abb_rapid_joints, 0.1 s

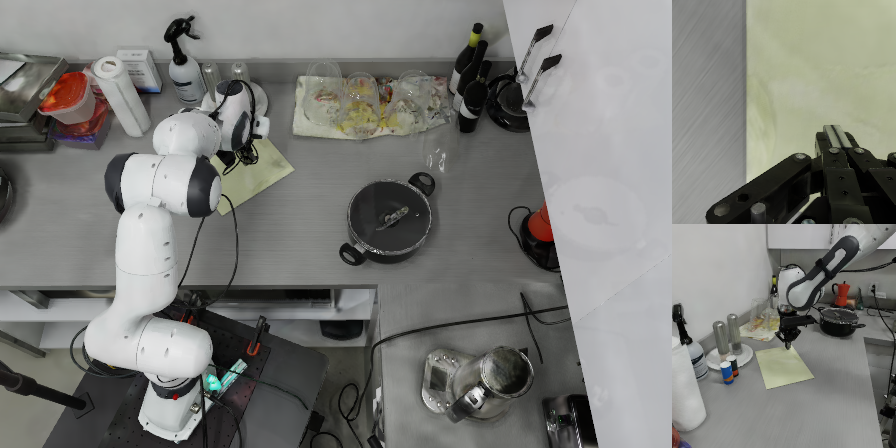R joints 10 39 1 -101 -1 139 41, 645 135 81, -2 2 -100, 49 87 1, 0. Camera -122 -452 1474, 42 16 -89, 35 -94 0
MoveAbsJ [10.0,39.1,1.4,-100.7,-0.6,138.9,41.0], vmax, fine, tool0;
g_MoveTo 0.5;

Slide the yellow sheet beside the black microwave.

MoveAbsJ [13.0,45.4,0.3,-94.0,-1.7,139.2,45.0], vmax, fine, tool0;
